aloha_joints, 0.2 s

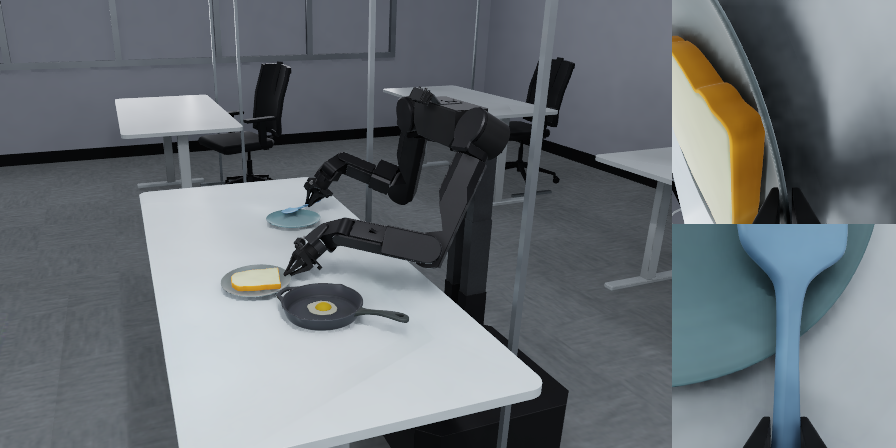R joints 7 27 -44 -96 5 67 52, 299 -533 35, 49 -24 -84, 45 -75 48, 13. L joints 30 -8 -42 78 -36 -33 -50, 547 58 22, 79 3 -62, -62 -3 -79, 5. Camera 971 1696 796, -31 -89 -34, -94 33 0
[0.525, -0.146, -0.733, 1.359, -0.628, -0.579, -0.874, 0.05, 0.117, 0.473, -0.762, -1.671, 0.083, 1.166, 0.906, 0.13]

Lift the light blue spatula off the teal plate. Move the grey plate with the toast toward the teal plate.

[0.522, -0.150, -0.734, 1.352, -0.633, -0.572, -0.863, 0.00, 0.121, 0.485, -0.772, -1.667, 0.057, 1.180, 0.889, 0.00]
